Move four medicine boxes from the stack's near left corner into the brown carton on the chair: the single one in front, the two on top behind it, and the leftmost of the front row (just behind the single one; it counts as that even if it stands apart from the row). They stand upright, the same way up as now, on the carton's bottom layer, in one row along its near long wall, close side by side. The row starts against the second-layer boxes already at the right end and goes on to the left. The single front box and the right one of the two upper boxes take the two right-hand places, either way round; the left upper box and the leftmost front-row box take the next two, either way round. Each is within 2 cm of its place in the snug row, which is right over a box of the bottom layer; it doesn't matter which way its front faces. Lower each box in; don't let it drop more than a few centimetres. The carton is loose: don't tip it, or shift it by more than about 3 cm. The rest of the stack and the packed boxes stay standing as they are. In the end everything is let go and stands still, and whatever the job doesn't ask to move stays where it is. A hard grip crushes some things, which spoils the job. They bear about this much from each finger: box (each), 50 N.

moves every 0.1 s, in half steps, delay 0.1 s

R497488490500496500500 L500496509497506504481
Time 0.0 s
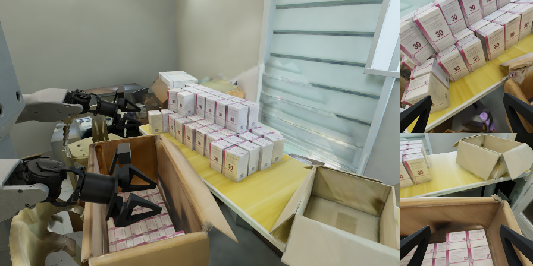C524 R475585360589538525527501404089e321573321 L440583482589536528517531406089e284571448

R495478476499494503500 L503490519496514509480
R489460456497488504500 L503478541495526516489
R486450440496484504500 L508464556496534520500
R483448430494480505500 L510458573497544526500
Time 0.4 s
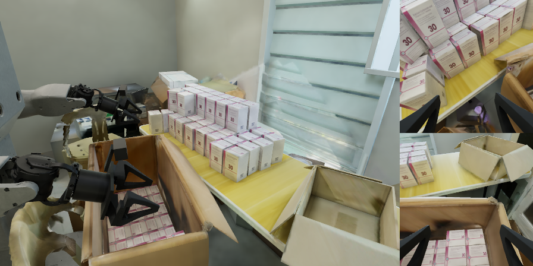C524 R474580356587540531532502405089e321572316 L439583485588545515503526403068e285570458

R481452431494478505500 L511458580496554533500e541434717
R479458430492478506500 L509464589498562541500e554404743
R479462426492478506500 L507464604500570549500e569368769
R478466428493476508500 L507460617503578556500e588330789
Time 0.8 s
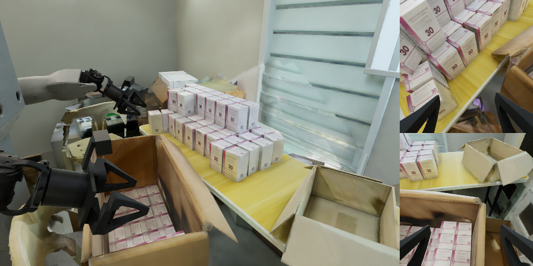C524 R470570342579544542546501411089e322566298 L440579493583556494479522405068e289564481

R480470427493476508500 L506456633509588563500e610296798
R482474437492480506500 L504456652514596569500e632268798
R484480445494484505500 L502454653518594567500e638270773
R489492470496490504500 L495452657519592566500e638274746
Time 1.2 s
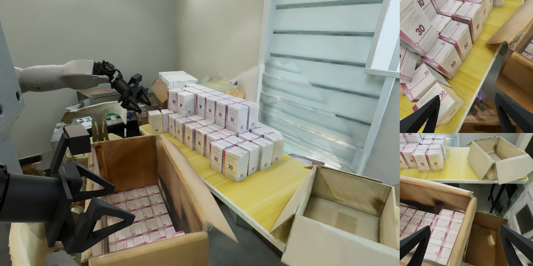C524 R466563328571549551559500419089e323558281 L442580498571566477455518412068e296555502

R492496475496492502500 L491448667525586564500e634286717
R496496487 L486446670527576558500e626302686
R496490475496494502500 L484444671528570553500e617322654
R498496483e503500496 L481446664528562548500e604346625
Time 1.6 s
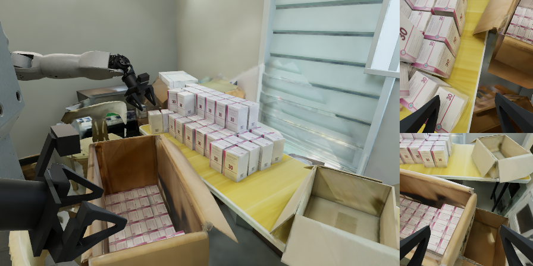C524 R464561325567551555563501422089e323554276 L444579504552576462431512428068e307542519

R496494479496496502500e502500499 L480450657529560546500e598372599
R498492479498496501500 L479456651530558543500e600392580
R496492479498496501500 L484470633530554539500e591414562
R498494479498496501500 L487484618529548535500e583434546
